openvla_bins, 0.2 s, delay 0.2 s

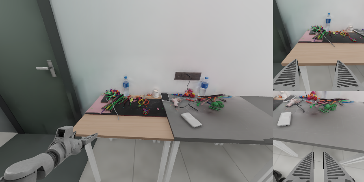R 712 263 584, -7 42 91, 99 -5 10, 30. L -296 251 643, 7 2 100, 100 5 -7, 119. Base. Camera 615, 0 -89 -46

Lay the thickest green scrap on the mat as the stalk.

128 128 128 128 128 128 64 128 128 128 128 128 128 252 135 131 128
